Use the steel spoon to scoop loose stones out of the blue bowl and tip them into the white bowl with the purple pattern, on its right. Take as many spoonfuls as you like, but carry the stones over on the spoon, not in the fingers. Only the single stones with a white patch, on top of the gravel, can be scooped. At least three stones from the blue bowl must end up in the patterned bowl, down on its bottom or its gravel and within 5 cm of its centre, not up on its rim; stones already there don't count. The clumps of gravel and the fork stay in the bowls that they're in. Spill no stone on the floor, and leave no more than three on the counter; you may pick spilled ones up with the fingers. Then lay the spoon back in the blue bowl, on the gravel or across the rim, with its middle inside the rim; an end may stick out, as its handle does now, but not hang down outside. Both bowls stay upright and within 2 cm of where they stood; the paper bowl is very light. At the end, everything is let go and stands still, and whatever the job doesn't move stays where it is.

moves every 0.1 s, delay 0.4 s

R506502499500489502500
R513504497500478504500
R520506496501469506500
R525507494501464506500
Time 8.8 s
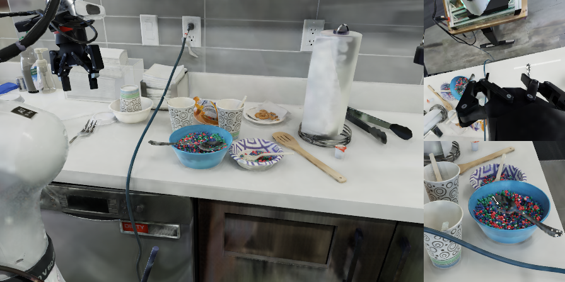C528 R418577454511596473410521539088e419471360

R529506492501459505500
R530505490501456505500
R530505489501453505500
R530505489501452505500
R531506489501450503500
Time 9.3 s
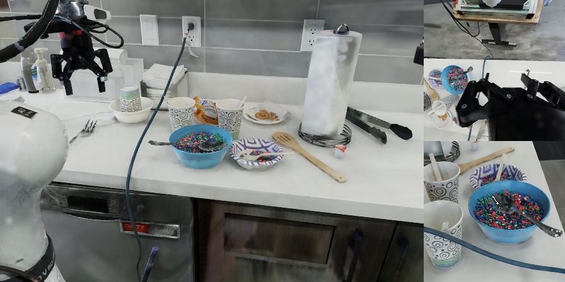C528 R423580454512596476401514506088e419471358

R530506489501450502500
R529508488500449501500
R528509488500449500500
R528510489499449499500
R528511489499450498500
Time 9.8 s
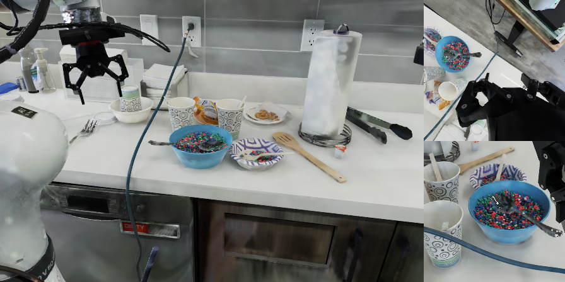C528 R434584452517597485414507450088e419470353

R528511490499450497500
R527512490499450496500
R526511490498452495500
R524511490498454494500
R521509491498458494500
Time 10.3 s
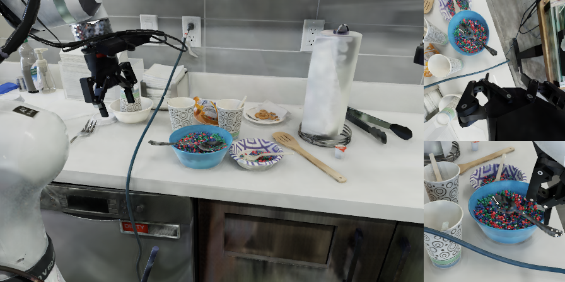C528 R445589450524597495459505409088e420470348

R518508492498462494500
R515505494498468495500
R513503495499473495500
R509500496500482496500
R505497497500489498500
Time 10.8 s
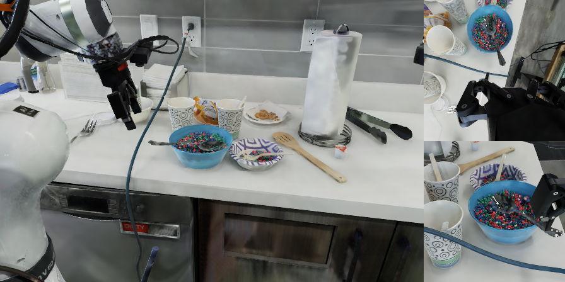C528 R454595447530595506512502401088e422470345

R503495498501494499500
R503494499501496499500
R503494499501497499500
R503495499
R503496498
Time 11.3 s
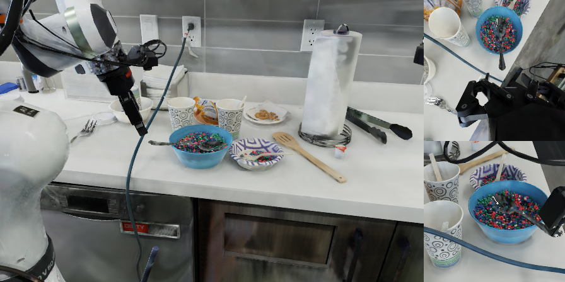C528 R457597446531594510533499406088e422470344

R502497498
R501499499
hold
hold
hold
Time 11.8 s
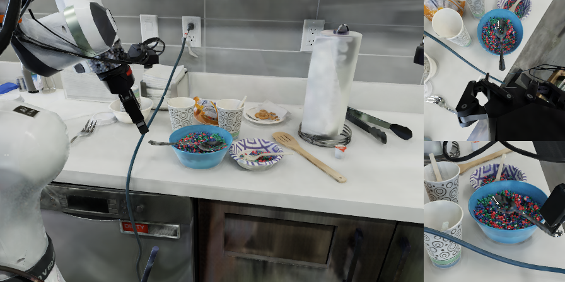C528 R457596446532594512535500406088e422470342

hold
R503507502500501500460
R506513504500501500460
R509523506500501500464
R511531508500502501474
R511534508500502501485
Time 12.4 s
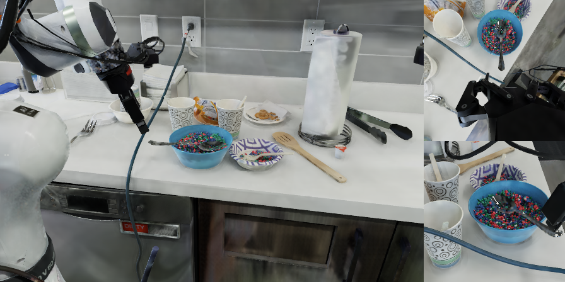C528 R457596446532594512536500407085e422470343

R510535509499503501495
R509530509499503501500
R508525510500503500500
R506519510
R505514510
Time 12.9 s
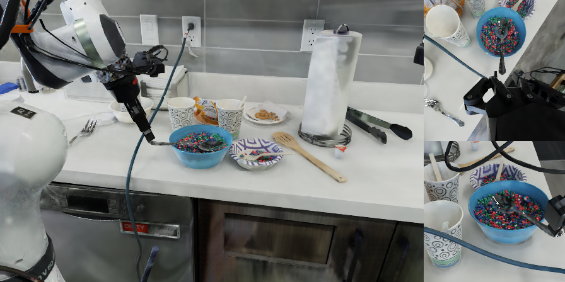C528 R461603447532594513537500407048e424470349

R503509509500503500500
R503506508
R502504507
R502503507
R502503506
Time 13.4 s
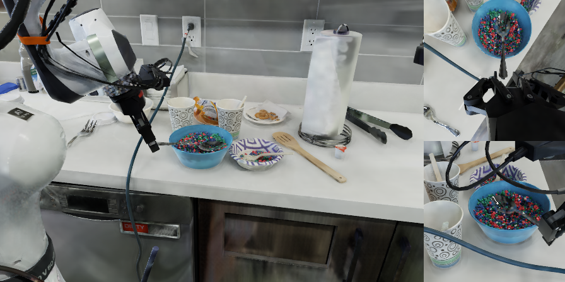C528 R462610447531594512537500407048e426470356

R501503506
R501504505
R501503504
R500502502
hold
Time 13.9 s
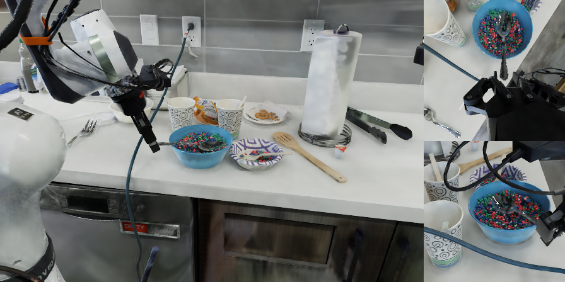C528 R463610448532594512536500407048e427471358

hold
hold
R499499499
hold
hold
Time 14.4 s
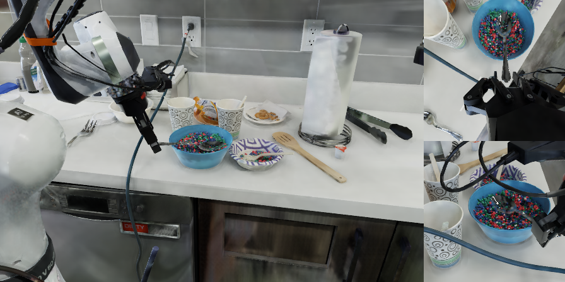C528 R463611449532594512535500406048e427471360

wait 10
R499499499500500500460
R499499499500500500460
R500500499500500500460
R500500499500500500465
R500500499500500500475
R500500499500500500475
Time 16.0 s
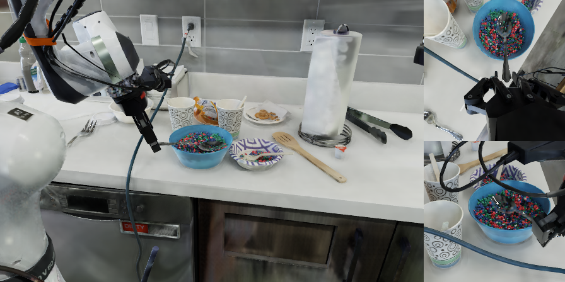C528 R463611449532594512535500406034e427471360

R500500500500500500475
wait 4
R502497496497496500490
R503493491495493499490
R506489485491487499490
R507484480489483499490
R508483477487480498490
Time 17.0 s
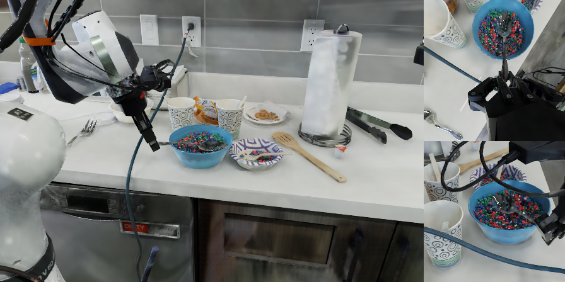C528 R463611449532594512535500406025e427471358

R508483476486479498490
R508485476486478497490
R507487477486478497490
R508488479487477497490
R509489480487477496490
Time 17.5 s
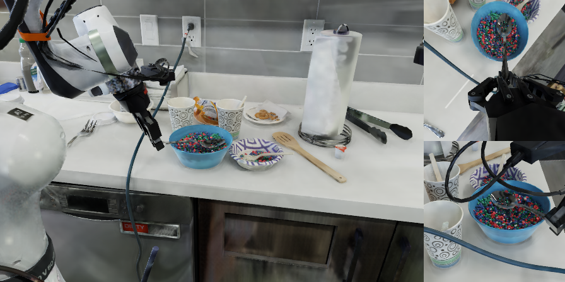C528 R467607443535594506552486416025e425470354

R512491481487476494490
R514493481488476494490
R515496482488476493490
R517498483488476493490
R518500484489477492490
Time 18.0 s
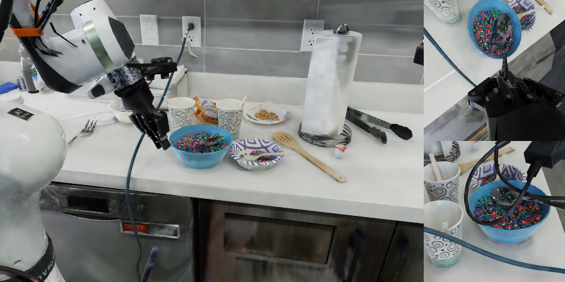C528 R472603434541591500571468438025e424470346

R519501485490478492490
R516503488492481493490
R512505492493484495490
R504506498496489498490
R498507503498492501490
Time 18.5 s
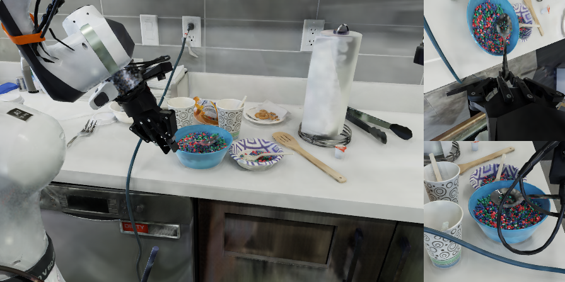C528 R478603429551586500579453461025e423470343

R492506507499494502490
R488506510499496502490
R484505512499497502490
R480505513499497502490
R478505514499498503490
